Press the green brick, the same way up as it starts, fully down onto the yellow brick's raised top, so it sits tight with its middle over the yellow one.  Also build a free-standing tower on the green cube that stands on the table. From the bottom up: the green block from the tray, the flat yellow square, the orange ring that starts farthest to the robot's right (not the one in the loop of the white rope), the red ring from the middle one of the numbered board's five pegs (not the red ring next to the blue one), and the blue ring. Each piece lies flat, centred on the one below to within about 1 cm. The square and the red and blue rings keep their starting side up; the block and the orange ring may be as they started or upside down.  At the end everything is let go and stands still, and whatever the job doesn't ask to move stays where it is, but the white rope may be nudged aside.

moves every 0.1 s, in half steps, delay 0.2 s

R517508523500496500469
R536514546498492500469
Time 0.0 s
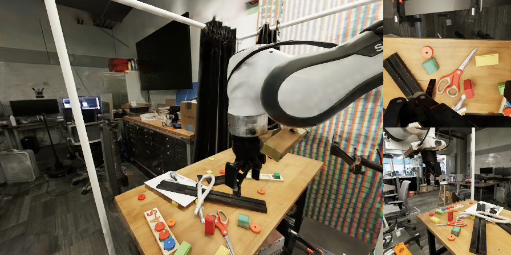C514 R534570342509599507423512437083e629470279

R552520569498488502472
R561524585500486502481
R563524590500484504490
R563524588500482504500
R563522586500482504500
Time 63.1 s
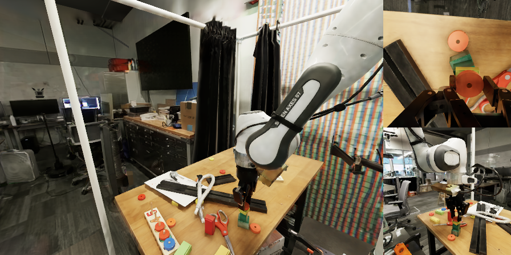C514 R544609371500600499427499431036e602462311

R502502496
R504502494
R504502494
R504502494
hold
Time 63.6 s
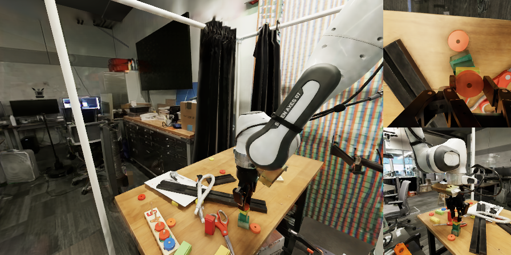C514 R544609371500600499427499431036e602462311

hold
hold
hold
hold
hold
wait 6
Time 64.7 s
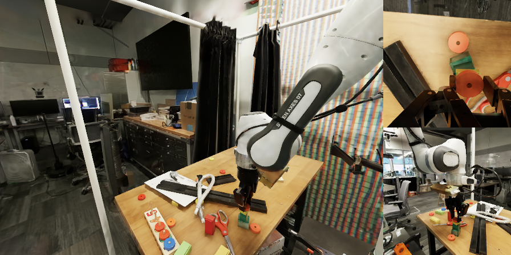C514 R544609371500600499428499431036e602462311

hold
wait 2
R500500500500500498520
R500500500500500498520
R500500500500500498520
R500500500500500498514
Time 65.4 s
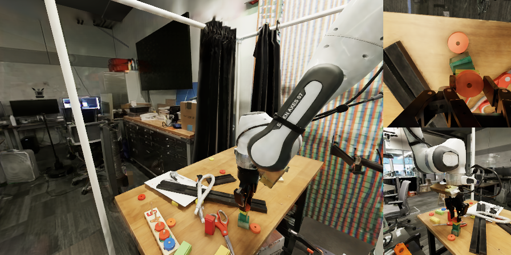C514 R544609371500600499428499431039e602462311

R500500500500500498506
hold
hold
hold
hold
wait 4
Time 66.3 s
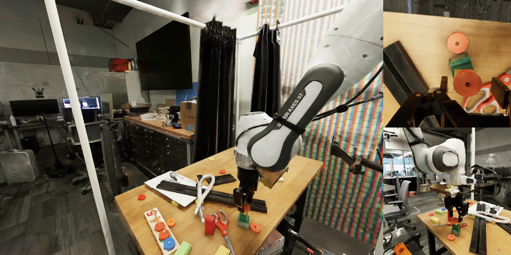C514 R544609370500600499428499431056e602462311

hold
R500492504
R500484504
R498466504
R498450504
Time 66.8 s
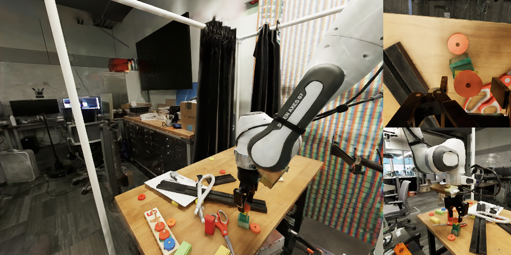C514 R545609370501600499428500431056e603462310

R472444500
R446442497
R428446494
R410468491
R400488489
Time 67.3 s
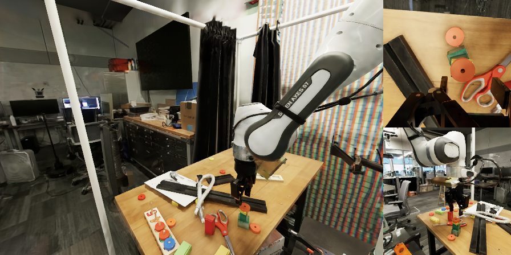C514 R541601371501600500428501431056e606462307

R394504488
R414516491
R410522493
R406526493
R394524492
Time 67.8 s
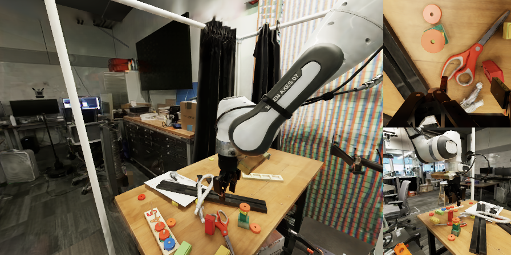C514 R526597369500600502428502431056e601462308

R410522493
R406524493
R404524495
R396524494
R412522495
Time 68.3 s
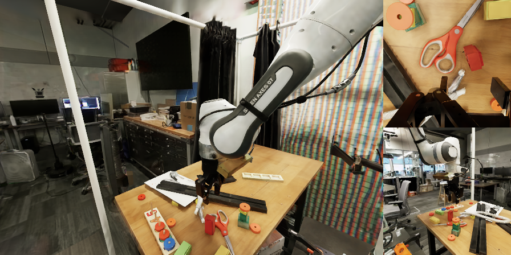C514 R511598368500600501428501431056e592464315

R410524495
R406524495
R396524494
R410522495
R408526493
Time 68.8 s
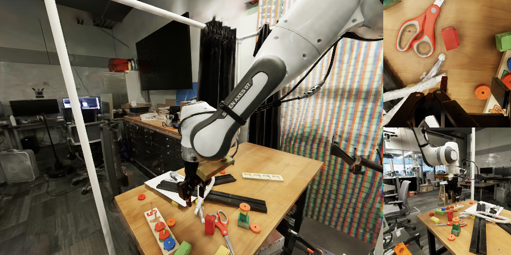C514 R497600367500600501427500431056e583467321

R404528495
R398528494
R410528493
R418532494
R430536494
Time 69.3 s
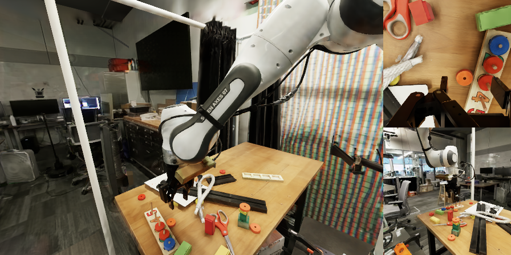C514 R482602367500600501427500431056e574471326

R438536495
R444534493
R452530493
R458526494
R462524494
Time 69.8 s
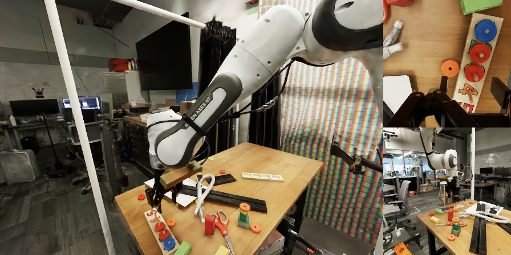C514 R472605366500600500427500431056e566476329

R466522494
R468522492
R468522492
R472520492
R478518493
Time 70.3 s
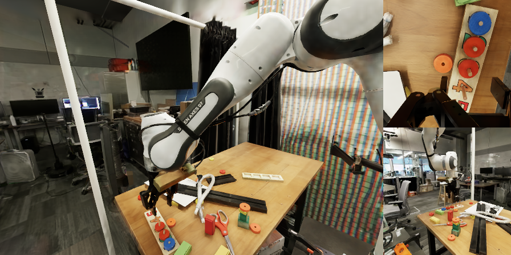C514 R468607366500600500427500431056e563479331

R482516493
R486514493
R488514493
R488512493
R490512493
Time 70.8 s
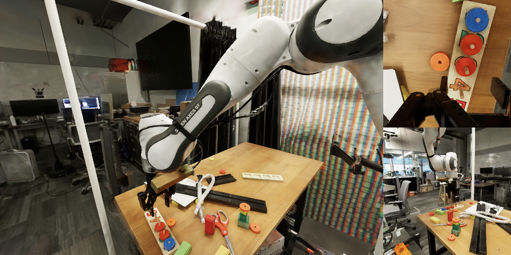C514 R466608366500600500427500431056e561480331

R492510498
R496506500
hold
hold
R502496502
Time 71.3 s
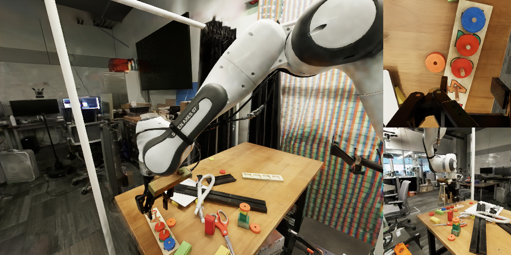C514 R464610365501600499428500431056e560482331

R502496500
R502498498
R502498498
R502498498
R502498498
R502498498
R502498498
R502498498
R502498498
R502498498
R502498498
R502498498
R502498498
R502498498
R504522500
R504542502
R504548502
R500556504
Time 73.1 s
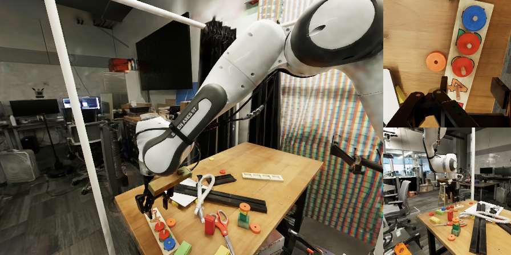C514 R464610366501600500428500431056e559482331

R494558506
R492556508
R490550507504500506500
R490542507504498506500
R490536507504498506500
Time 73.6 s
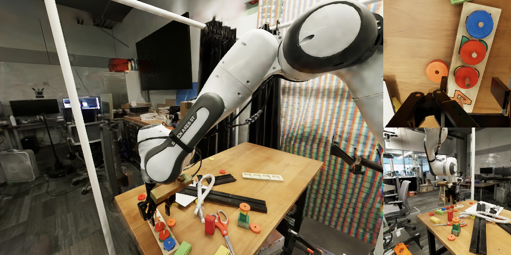C514 R466617365503600498427501431056e557484333

R492534508504498504500
R492534508
R492532508504498504500
R489532509504500504500
R489528509504500504500
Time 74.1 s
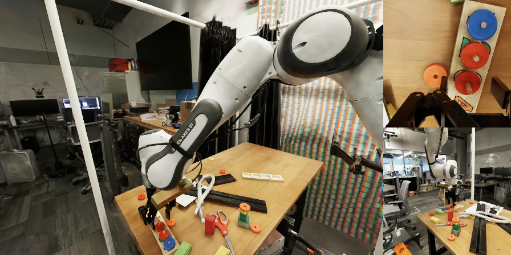C514 R466621365502600498427500431056e555486334

R489522509504500504500
R487518509504500504500
R487516509506498506500
R487516509506498506500
R487516509504500504500
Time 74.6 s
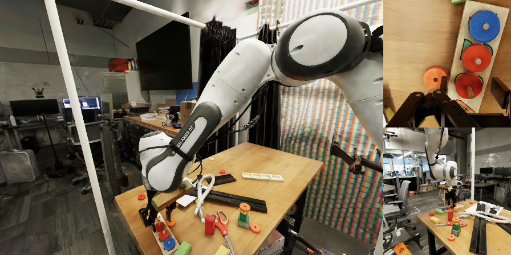C514 R466623365502600498427500431056e555487334

R494516506
R496512504
R496506504
R496500502
R496496502
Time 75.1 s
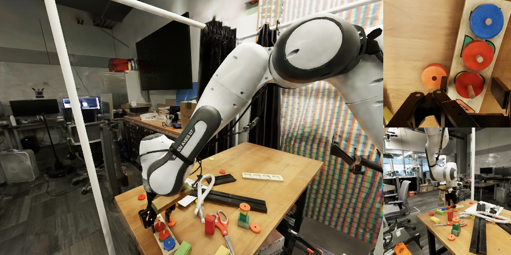C514 R465625366501600499428500431056e554488335

R498496502
R498496502
hold
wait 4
R502500498500500500460
R502500498500500500460
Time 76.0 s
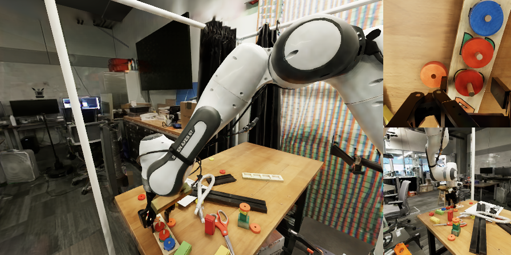C514 R465625366500600500427500431056e554488335

R502500498500500500460
R504500498500500500460
R506500498500500500464
R508500496500500500464
R508496496500500500464
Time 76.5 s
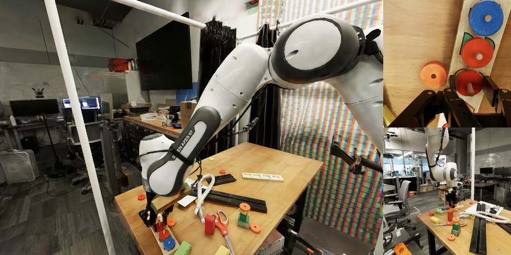C514 R464625366500600500427500431036e554488335

R510494495
R510488495
R510484495
R510476497
R508468496
R508460496
R510454495
R510448493
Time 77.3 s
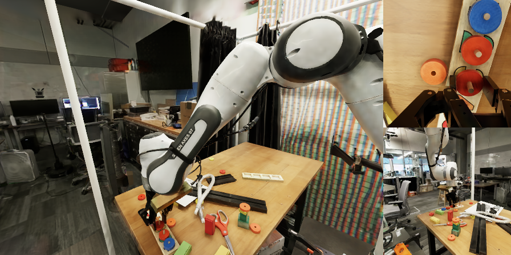C514 R464623366499600500427500431036e554487334

R512444493
R513438491
R513434489
R547422489
R583412489
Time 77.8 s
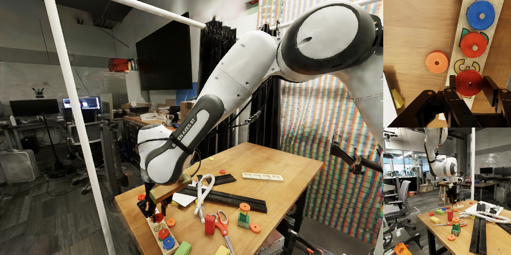C514 R464615368499600501427501431036e558484332

R609428490
R627444489494496500490
R631462485494496500490
R605478482494496500490
R599484481496496502490
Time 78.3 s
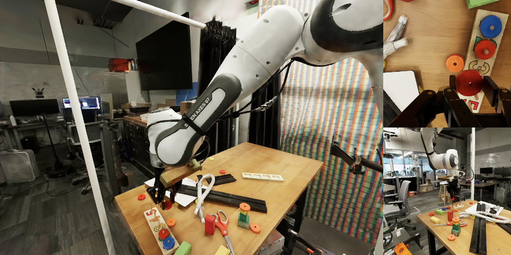C514 R475604369501600502426502432036e567476328

R597486483496494504490
R605486488496494506490
R587486489496496506490
R591484493498496506490
R595482493498496506490
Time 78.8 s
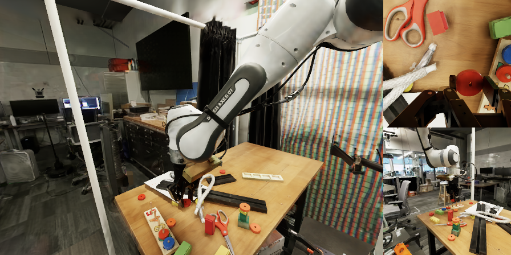C514 R492602369503600500427502432036e578469324

R603484494500496506490
R586486495500496506490
R590486495500496506490
R592486495500496508490
R602486496498496508490
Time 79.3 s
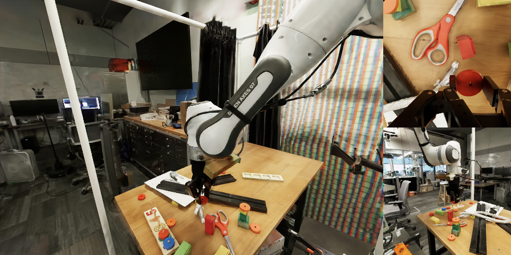C514 R506600370503600500427503432036e587465319

R586486497500496508490
R588486497500496506490
R592488495500496506490
R596492495500496506490
R584494495500496506490
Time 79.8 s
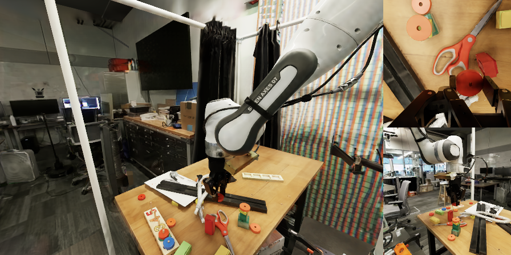C514 R521598371503600500427502432036e596463313

R574500494500496508490
R564506496500496508490
R556510495500496508490
R550512497502498506490
R540510496502498506490
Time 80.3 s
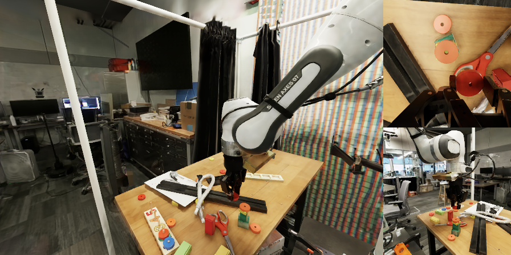C514 R534598371503600499427502432036e604462308

R534508498502496506490
R532508498502496506490
R530506500502496506490
R530506502502496506490
R530506502502496506490
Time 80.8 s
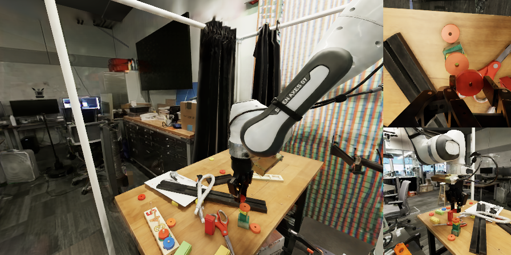C514 R540600371502600499427501432036e606462306

R526504501502496504490
R520504501
R514502501502496504490
R512500501502496504490
R512500501502496504490
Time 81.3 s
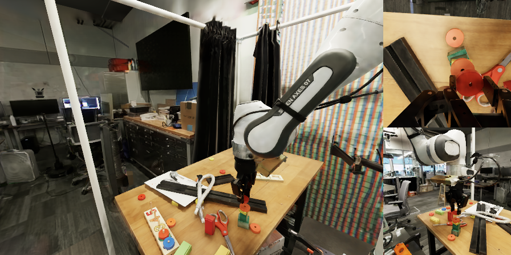C514 R543601371502600499426501432036e607462305

R512500501502496504490
R510500501
R506500498
hold
hold
R496500498
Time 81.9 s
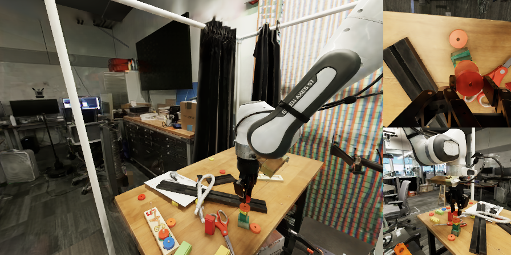C514 R544601371501600500428500431036e608462304

hold
hold
hold
hold
hold
